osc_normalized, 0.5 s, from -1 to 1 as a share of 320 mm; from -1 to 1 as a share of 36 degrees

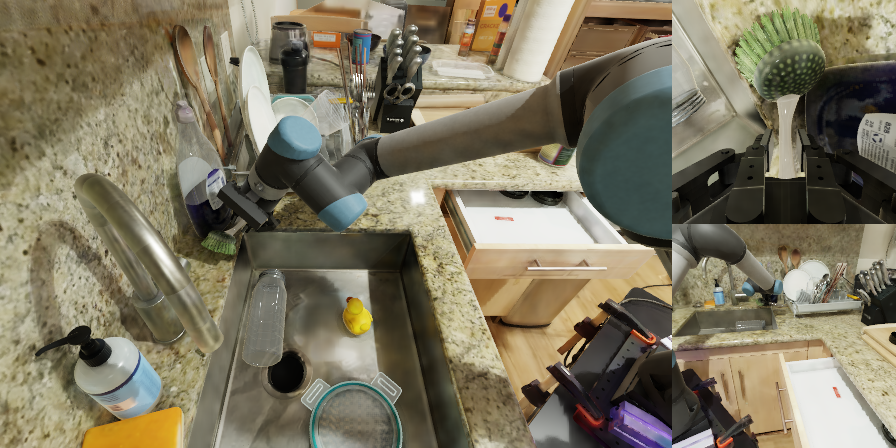R 747 449 190, 47 24 -85, 76 38 53, 22. Camera 212 617 678, 57 -46 -68, -60 -80 4

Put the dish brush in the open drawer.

[-0.001, 0.000, 0.000, 0.000, 0.000, 0.000, 1.00]
